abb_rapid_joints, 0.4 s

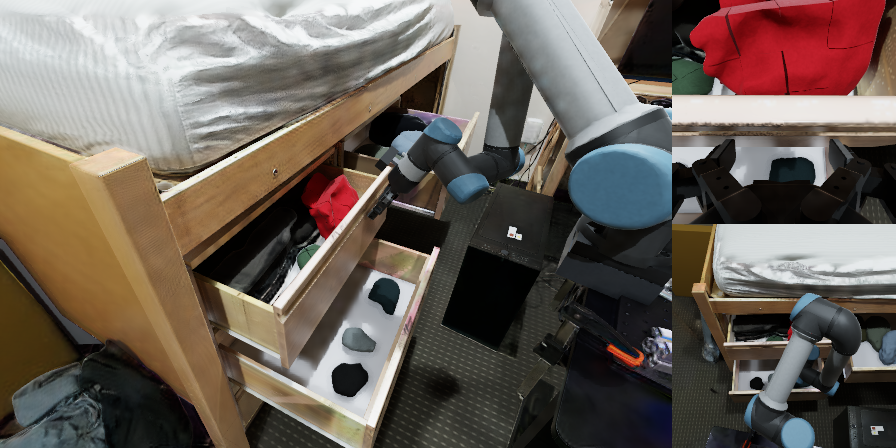R joints -201 -37 136 -213 -75 -30, 511 15 -519, 47 10 -88, 21 -98 0, 85. Camera 135 693 0, 49 -63 -60, -78 -62 2
MoveAbsJ [-201.2,-37.0,135.5,-213.1,-74.8,-29.9], vmax, fine, tool0;
g_MoveTo 84.8;

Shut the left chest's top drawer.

MoveAbsJ [-200.7,-33.1,132.4,-219.5,-72.1,-27.9], vmax, fine, tool0;
g_MoveTo 85.0;
